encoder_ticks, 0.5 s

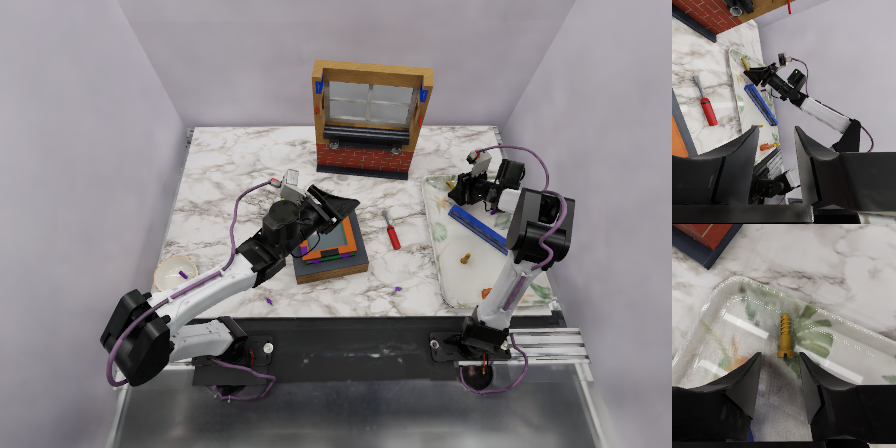R joints -18 116 65 7 -39 -27, 476 -358 25, 72 43 -55, 47 -88 -7, 41. L joints -44 66 40 20 -2 -71, 272 5 264, 74 -66 -12, -14 -32 94, 40. Camera -167 47 949, 50 -1 -87, -2 -100 0
1845,3373,2790,2123,1608,1740,41,1542,2803,2507,2273,2022,1241,40

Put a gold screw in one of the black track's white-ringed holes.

1852,3380,2807,2122,1634,1745,41,1542,2803,2507,2273,2022,1241,40
